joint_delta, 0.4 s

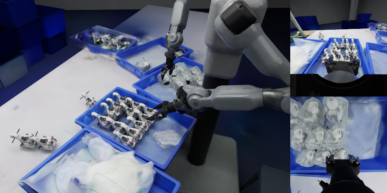R joints 30 44 -124 112 -17 -21 -33, 301 -267 60, 12 -6 -99, 49 87 1, 78. L joints 112 -74 -32 -124 -8 20 0, 286 223 150, 78 -11 -61, -15 -99 -1, 89. Camera 90 1039 923, 21 -76 -62, -96 -28 1

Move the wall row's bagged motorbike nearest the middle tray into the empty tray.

R469512508476501496513499
